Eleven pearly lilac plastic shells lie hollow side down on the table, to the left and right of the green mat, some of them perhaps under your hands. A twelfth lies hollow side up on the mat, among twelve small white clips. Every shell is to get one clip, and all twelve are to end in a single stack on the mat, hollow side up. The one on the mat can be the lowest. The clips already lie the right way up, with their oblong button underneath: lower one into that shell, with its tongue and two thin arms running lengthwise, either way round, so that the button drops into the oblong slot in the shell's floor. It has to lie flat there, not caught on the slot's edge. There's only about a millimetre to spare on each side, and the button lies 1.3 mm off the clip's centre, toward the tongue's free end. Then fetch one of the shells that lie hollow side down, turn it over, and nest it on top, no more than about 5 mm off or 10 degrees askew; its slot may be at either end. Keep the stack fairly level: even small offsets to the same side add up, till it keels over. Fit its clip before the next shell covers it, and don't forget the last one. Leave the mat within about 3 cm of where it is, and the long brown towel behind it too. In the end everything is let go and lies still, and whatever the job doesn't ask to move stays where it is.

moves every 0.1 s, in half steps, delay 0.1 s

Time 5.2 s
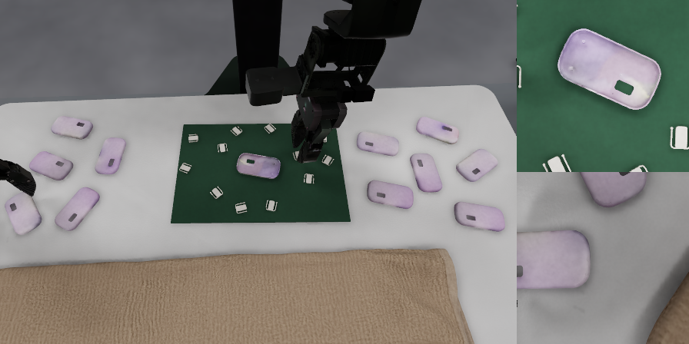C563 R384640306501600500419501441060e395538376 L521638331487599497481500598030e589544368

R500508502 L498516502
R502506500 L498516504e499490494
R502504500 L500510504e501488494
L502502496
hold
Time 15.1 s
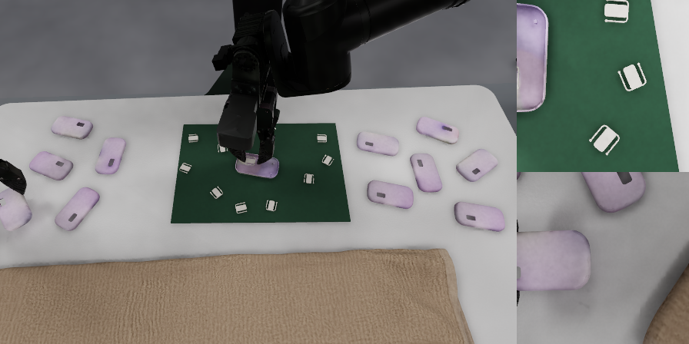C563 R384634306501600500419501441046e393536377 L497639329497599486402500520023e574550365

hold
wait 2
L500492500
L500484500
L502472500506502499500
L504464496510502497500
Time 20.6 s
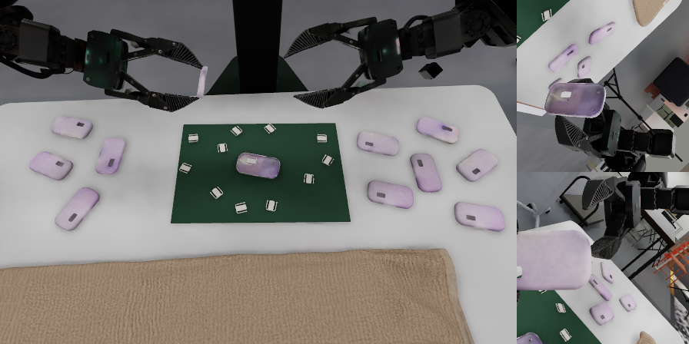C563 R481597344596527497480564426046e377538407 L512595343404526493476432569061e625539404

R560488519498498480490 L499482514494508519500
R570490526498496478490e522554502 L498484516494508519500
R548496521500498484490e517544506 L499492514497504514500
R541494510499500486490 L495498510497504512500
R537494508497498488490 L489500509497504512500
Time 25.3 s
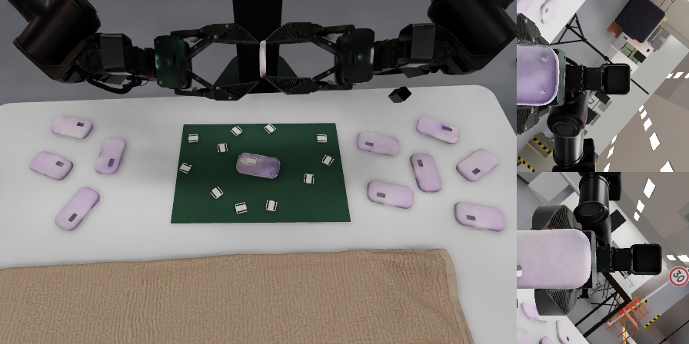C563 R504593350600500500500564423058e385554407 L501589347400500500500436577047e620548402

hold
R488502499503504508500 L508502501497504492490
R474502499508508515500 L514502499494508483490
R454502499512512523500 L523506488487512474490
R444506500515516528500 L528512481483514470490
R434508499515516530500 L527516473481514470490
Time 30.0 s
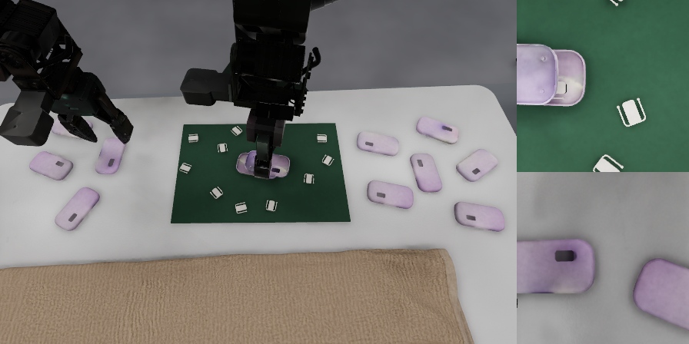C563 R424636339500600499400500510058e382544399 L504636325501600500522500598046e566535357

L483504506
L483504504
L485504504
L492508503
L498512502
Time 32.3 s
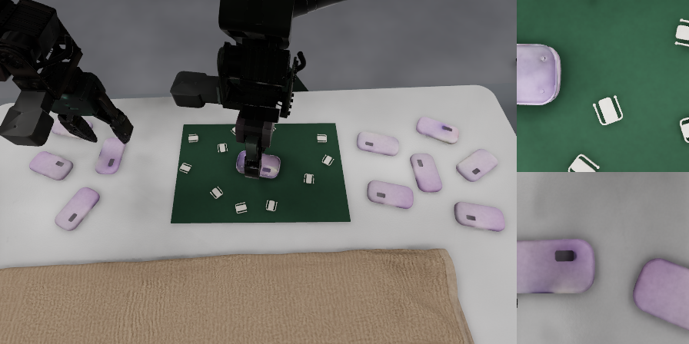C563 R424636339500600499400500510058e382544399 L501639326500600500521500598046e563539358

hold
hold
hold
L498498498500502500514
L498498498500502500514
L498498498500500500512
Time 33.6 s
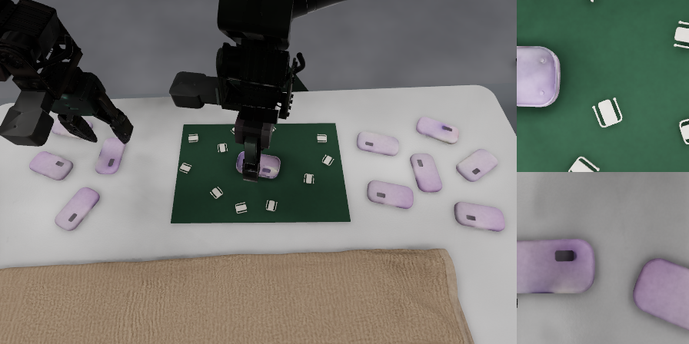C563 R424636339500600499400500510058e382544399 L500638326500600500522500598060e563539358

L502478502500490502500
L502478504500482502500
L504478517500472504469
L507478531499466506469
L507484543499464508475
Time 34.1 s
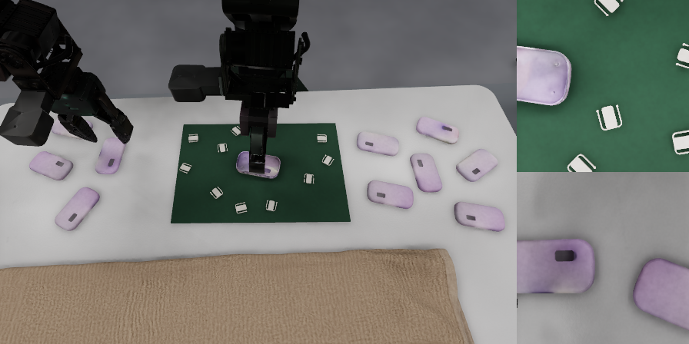C563 R424636339500600499400500510058e382544399 L502632328499600498504502600038e565540359

L509490549501466510490
L510498555503466510500
L518490542499460508500
L522490541497454506500
L525492549497450508500
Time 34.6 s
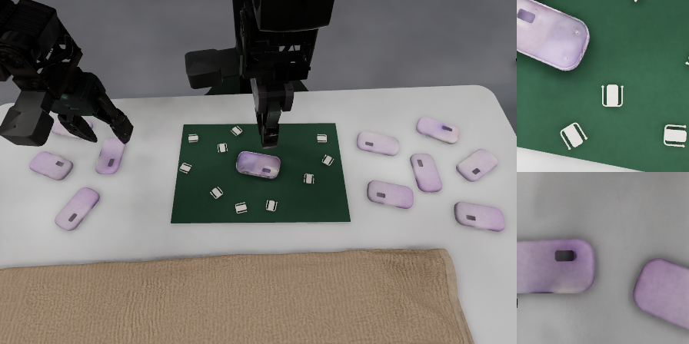C563 R424636339500600499400500510058e382544399 L504632338494600497479502598029e572544361

L520496540501462506500e540518516
L522500543501464506500e548508517
L523506531500468502500
L519512530502478500500
L508508521502488502500
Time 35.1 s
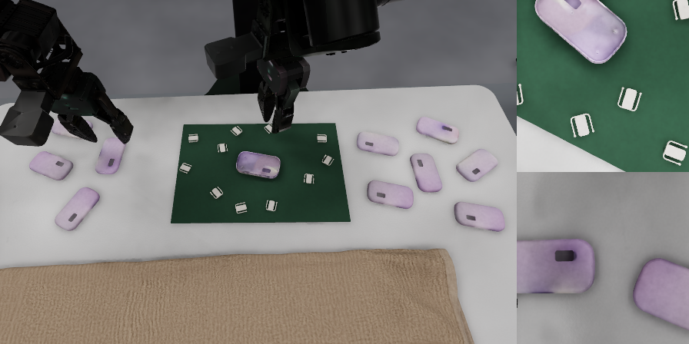C563 R424636339500600499400500510058e382544399 L508631346491599494453501588029e580546364

L508508517500490502500e522486500
L506508517500490502500e522482500
L512508515500490500500
L511506513500490500500
L508508517500490500500
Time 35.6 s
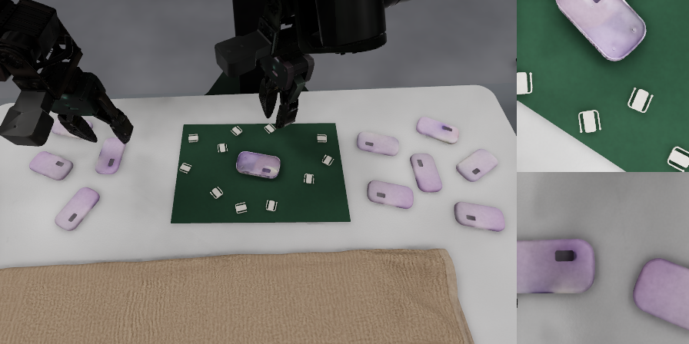C563 R424636339500600499400500510058e382544399 L509633349489599492445500583029e585545366

L506510519500488502500
L504508517502492502500
L503504510
L502502504
hold
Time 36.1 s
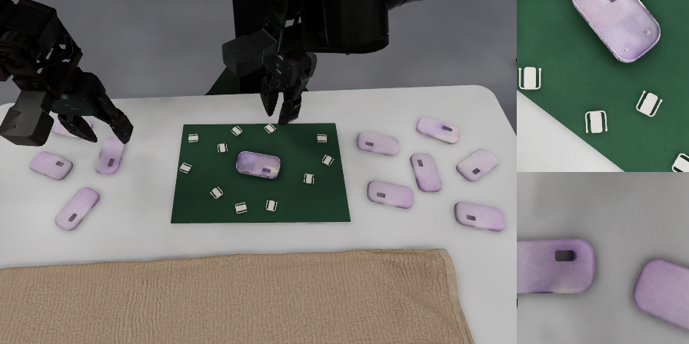C563 R424636339500600499400500510058e382544399 L510634351489599492441500580029e588547368

hold
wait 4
R496506500 L492508497
R494510497 L487514493
R494512499 L487514495500498498500
R496510500 L490514495
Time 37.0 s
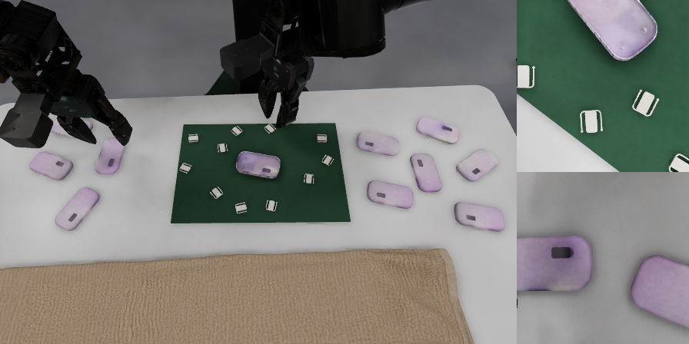C563 R423637338500600499400500510058e382544399 L509636350489599492440500580029e586548368

R496508502 L492510499
R498510502 L496512500
R500512502 L498514500
R502512502 L500514502
R500510502 L500512502
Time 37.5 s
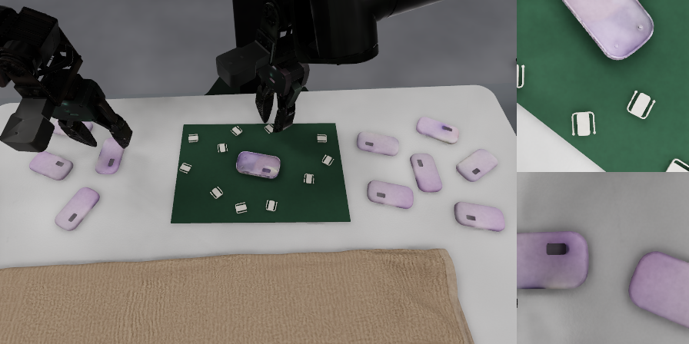C563 R423639338500600499400500510058e383545398 L508638350489599492440500580029e584549367

R500508502 L500510502
R500506502 L500506502
R502504502
R500502502502500500480 L498502500500498500485
R500502502502500500480 L498502500500498500485
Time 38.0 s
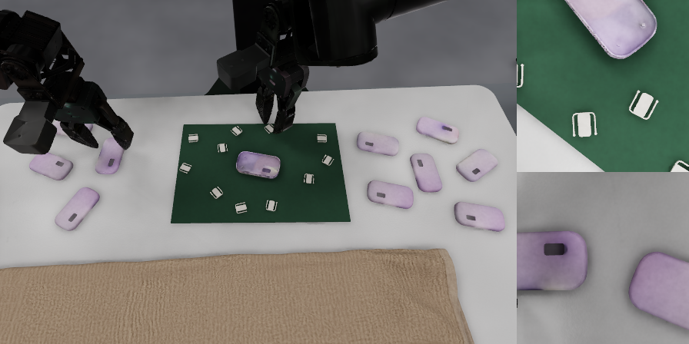C563 R423641338500600499400500510055e383545398 L508639350489599492439500580026e584549368

R502500502500500500484 L500502502500500500488
R500500502500500500493 L500500502500500500495
R500500502500500500493 L500500502500500500495
R498500500500500500493 L500502502500500500495
L500502502500500500505
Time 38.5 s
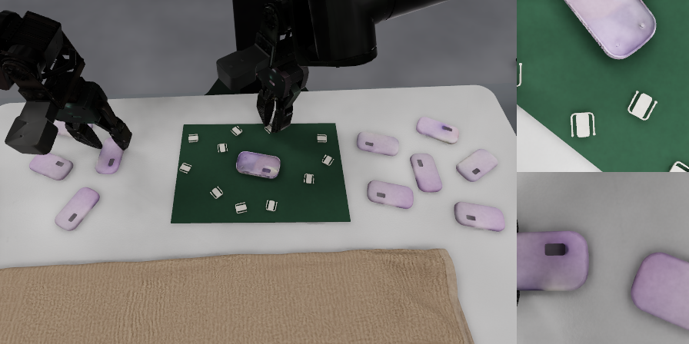C563 R423641339500600500400500510046e383545398 L508639350489599492439500579019e584549368

L500500502
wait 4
R500474500 L500492498500492500500
R500450500 L501484494500482500500
R503460494 L500478478500474500500
R505486494 L498474466500468500500
R506498501 L497476449498464500500
R506498501 L498480443496464500500
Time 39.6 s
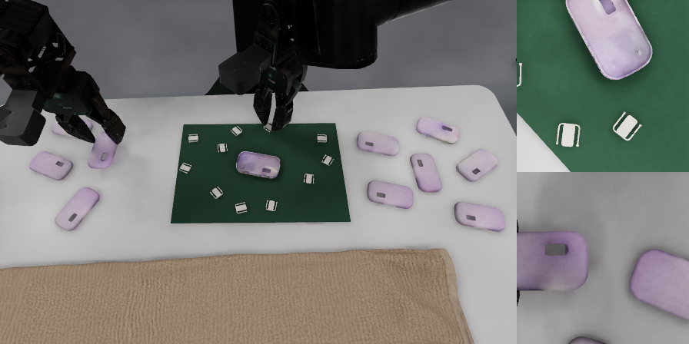C563 R422635338500600500401500510046e381543399 L507635346492599491423499563019e585549368

R506498501 L496484441496464500500
R506500501 L492486443498466502500
R504500500 L496492463498480502500
L497494468498482500500
L497496468500478500500
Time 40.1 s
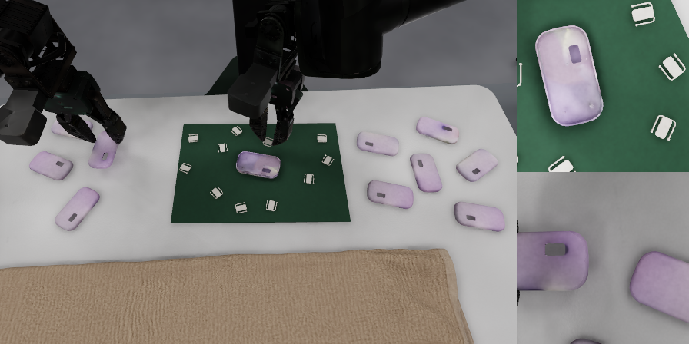C563 R423634338500600500400500510046e382543399 L506634336494599488410500543019e584549367

L496496463498478500500
L499496476498488500500e495484489
L496498481500490500500e495482487
L501498476498490498500
L499498476498488500500
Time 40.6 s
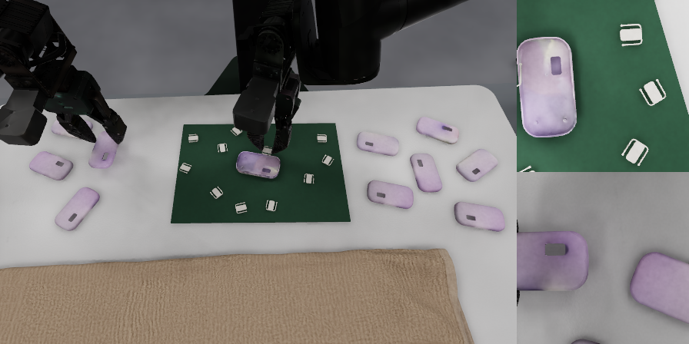C563 R423634339500600500400500510046e382543399 L505634331496599488405500530019e582549366

L500498478498490500500
L500498478498490500500
L496498477498488500500
L498496484498492500500e495484491
L499496492e499482492
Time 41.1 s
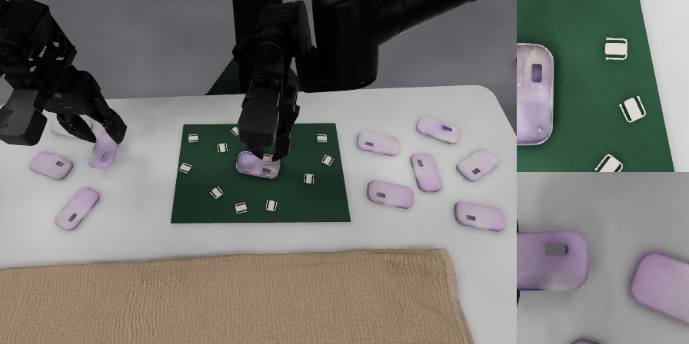C563 R423634339500600500400500510046e382543399 L505635328497599488402499521019e581549366

L503494490
L501494492
L499494492
L499494492
L501496494
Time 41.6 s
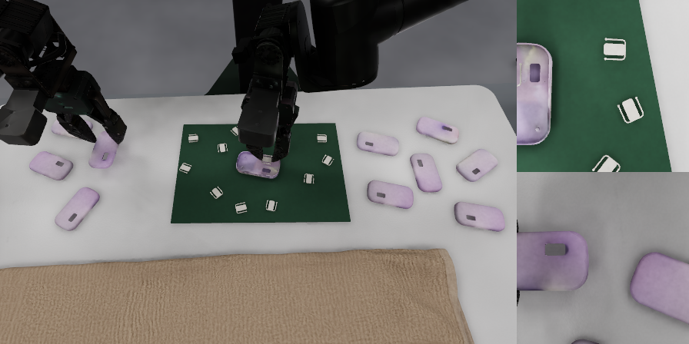C563 R423634339500600500400500510046e382543399 L505634327497599487402500522019e580547365

L500496496
L500498498
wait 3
L497502492
L496504485
L494504483
L496504483
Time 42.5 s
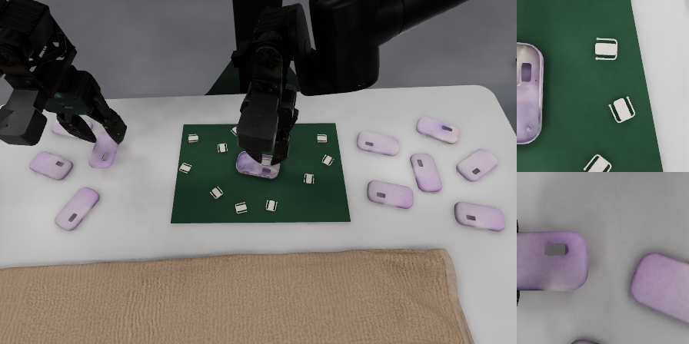C563 R423634339500600500400500510046e382543399 L504635325497599487402500522019e579547364

L497502490
L500508496
L502514500
L504516502e498494498
L502512504e498494498
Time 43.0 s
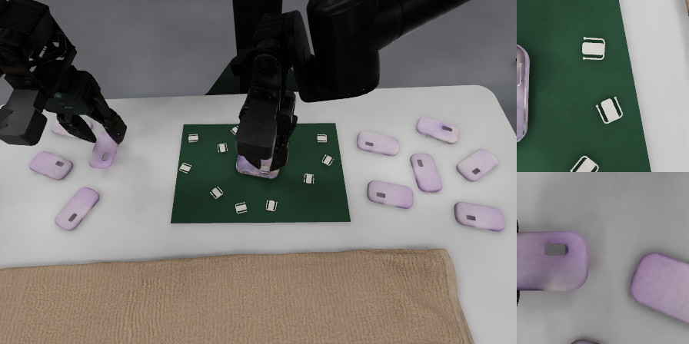C563 R423634339500600500400500510046e382543399 L504636323497599487402500522019e578546364

L502504500
hold
hold
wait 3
L500500500502500500514
hold
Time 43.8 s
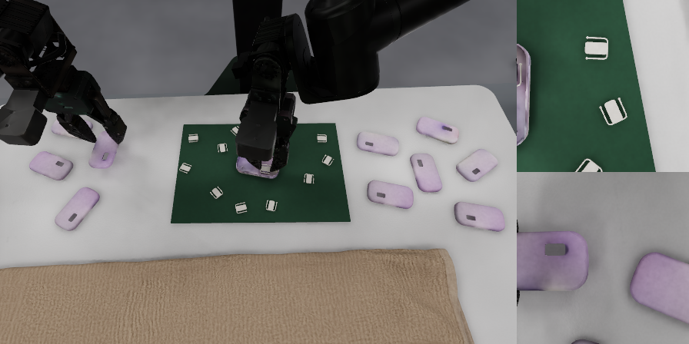C563 R423634339500600500400500510046e382543399 L504637323497599487402500522021e577546363

hold
L500500502500500500494
L500500502500500500491
L500500502500500500492
hold
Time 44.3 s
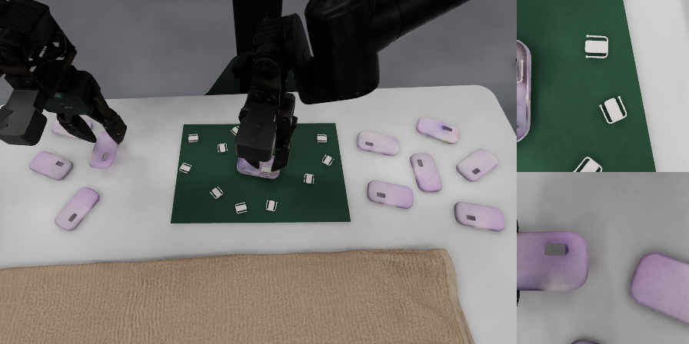C563 R423634339500600500400500510046e382543399 L504637324497599487402500522023e577545363

hold
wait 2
L500494500
L500484500
L496472500506500501500
L494464497510500499500
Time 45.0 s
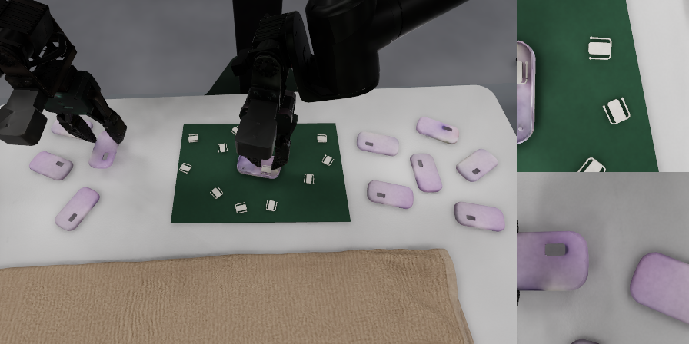C563 R423634339500600500400500510046e382543399 L504635325497599490402500522022e577545363

L489464493510498497540
L480468496510500497540
L486480497506500499531
L495490493500500500514e493484493
L498496496e500488496
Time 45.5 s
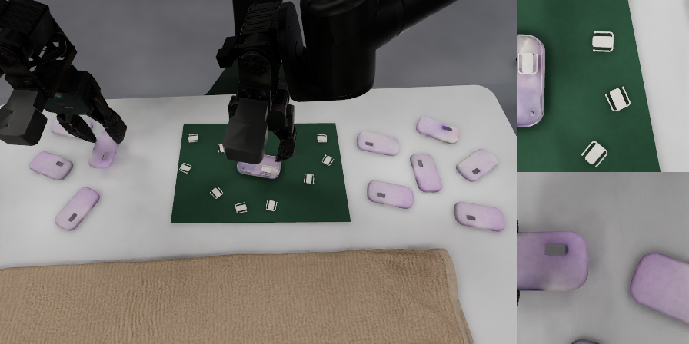C563 R423634339500600500400500510046e381543399 L502629325499600497402500521060e573541360

L500496498
hold
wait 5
R504486500497496492490 L500494500497502508500
R508474501492492485490 L498486500496506518500
R510458501486488478490 L502474500493508525500
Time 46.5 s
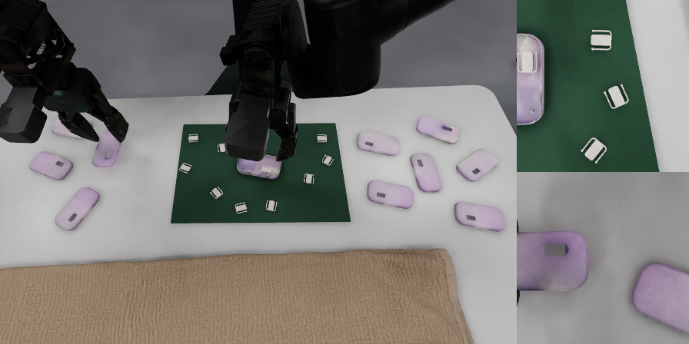C563 R425632338506600497400507507046e380540401 L502628324493600495403495523062e578540362

R524452505485484472490 L502468504491512531500
R536450506483484472490 L505466509488512533500
R545450509483484472490 L509464513490512533500
R553454512483482472490 L510464517490512533500
R553458510483484472490 L512464515489512531500
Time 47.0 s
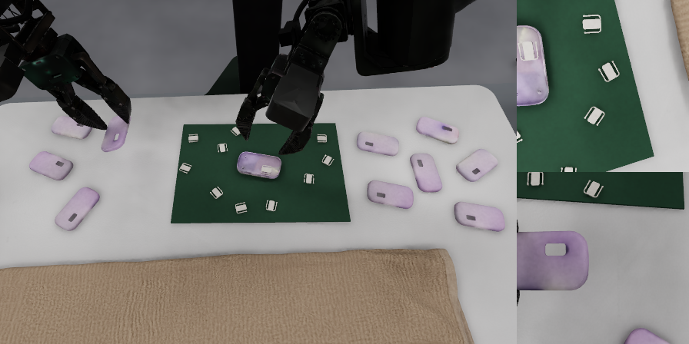C563 R436620340535593486406533489046e374531408 L503619325464592488411470535062e596539369

R559464512483484472490 L512466519491512531500
R559466514485484472490 L514466520491512531500
R561468517485482470490 L518468520491512531500
R561470513483484470490 L518468522491512531500
R563472515485484472490 L518470522491512531500
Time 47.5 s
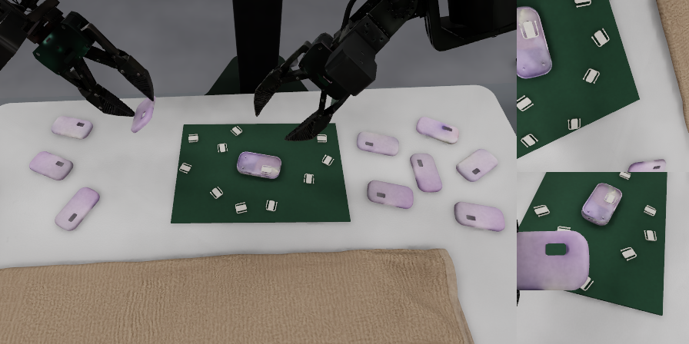C563 R453610341562576479422555470046e372524413 L506610330438577485428450548062e611538382

R564476519485484472490 L516472522490510533500
R565476515485484470490 L518474522491510531500e540506561
R565478517485484470490 L518474524491510531500
R567478515485484470490 L516472524490510533500
R569480517485482470490 L517476526491510531500
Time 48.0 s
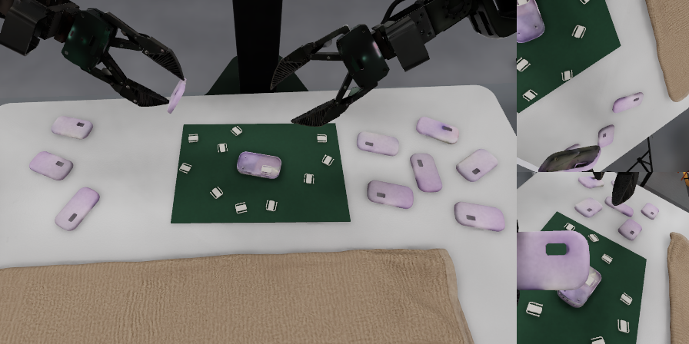C563 R470602345582553480445567450046e372526414 L509601335416553487451437560062e621538396

R571480514485484468490 L517478526491510529500
R569482509485484468490 L515476528491512531500
R567484511485484470490 L511478529491512531500
R567484509485486470490 L511482527493510529500
R563486509487486472490e532582499 L503486526493508527500
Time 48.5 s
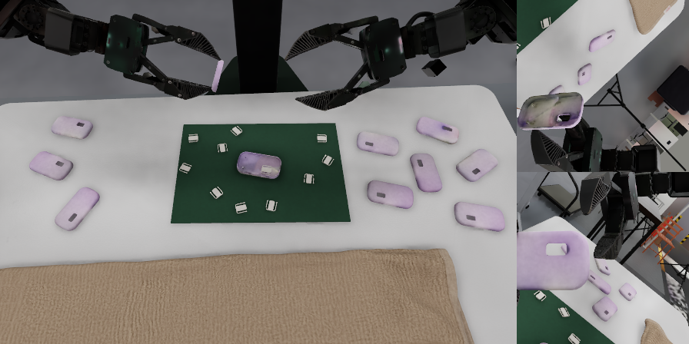C563 R488596348596525489474570433046e376540413 L512592342403525493477433570062e625539404

R554490506488488477490e534576500 L498490522493508523500
R540490498490492479490 L494494521496508520500
R521496496495496489490 L495498512499504510500
R518502498497498492490 L491504507499502508500
R520500498495496491490 L487502505497504510500
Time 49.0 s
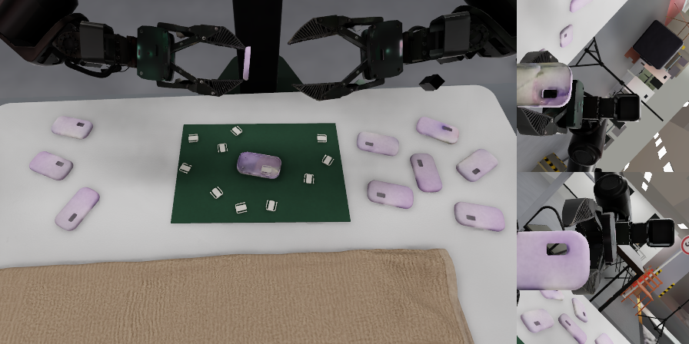C563 R498594349599510495490567427046e382553412 L511589345401510497491434574062e624542405

R522502502495496491490 L487504507497504510500
R516500498495496493490 L492504503499502508500
R514500499497498494490 L492504503499502506500
R514500498497498494490 L492502503499504506500
R514502499497496494490 L491502505499504508500
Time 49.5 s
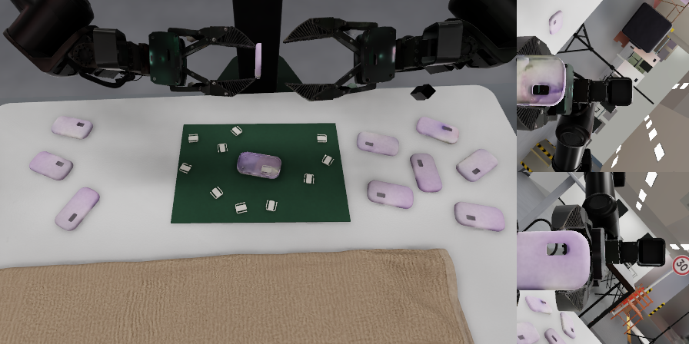C563 R503593350600502498497565424046e386558411 L508589346400503500498435576062e622545404

R512502499497498494490 L492504503497502506500
R506502499 L494506503
R502504500 L498502504
R500504500 L498502502
R498504498 L498502502
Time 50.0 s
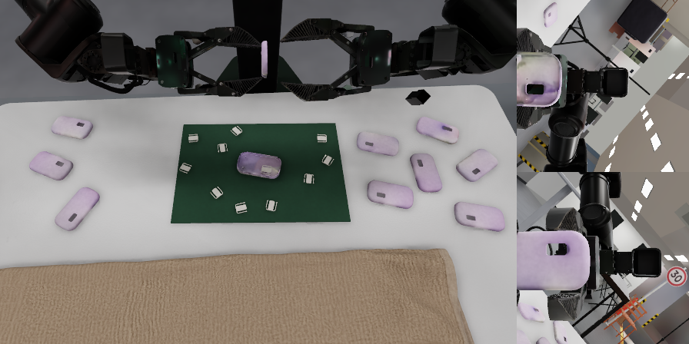C563 R505593350600499499500564423046e388560410 L507589346400501500500436577062e621546403

L500504502
L500504502
hold
hold
hold
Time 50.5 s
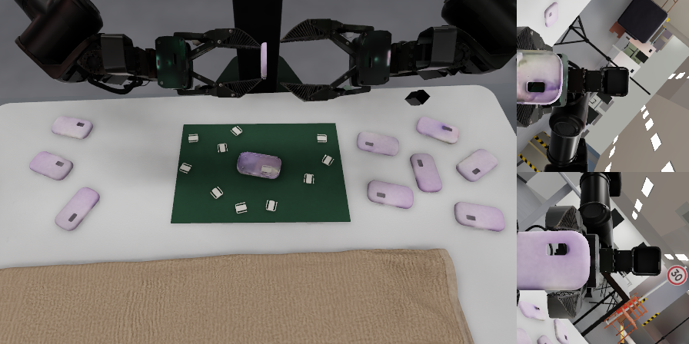C563 R504593349600499499500564423046e388560410 L507590346400501501500436576062e621547403

hold
L492500503
L483500504
L481500504
L483502504
L485502504
L485500504
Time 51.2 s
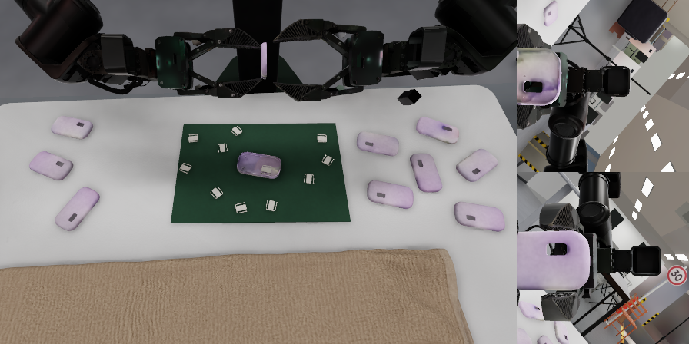C563 R504593349600499499500564423046e388560410 L504590346400501501500436577062e620548402

L484500502
L490500501
L496500502
hold
L500500502502502500477
